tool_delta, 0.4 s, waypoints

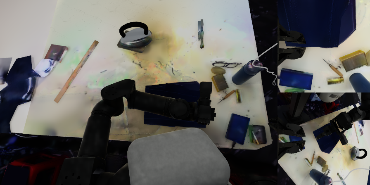R 369 633 47, -65 72 26, 54 19 82, 10. L 194 837 111, 26 96 9, 95 -24 -19, 9. Camera 854, -18 94 28, 98 19 0

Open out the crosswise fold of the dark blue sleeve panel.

R506499513496499506499 L512502403477504498491
